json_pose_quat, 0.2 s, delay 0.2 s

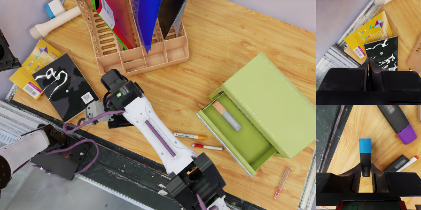R 172 117 35, -35 22 -91, 80 58 -17, 27. L 191 492 153, 31 30 -90, 70 -71 0, 0. Camera 155 1 749, 15 6 -99, 40 -92 0
{"right": {"position": [0.172, 0.117, 0.035], "rotation": [0.210, -0.458, -0.864, -0.014], "gripper": 0.027}, "left": {"position": [0.191, 0.492, 0.153], "rotation": [0.084, -0.902, -0.371, -0.204], "gripper": 0.000}}

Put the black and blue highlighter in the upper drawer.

{"right": {"position": [0.207, 0.007, 0.143], "rotation": [0.171, -0.606, -0.770, -0.106], "gripper": 0.000}}
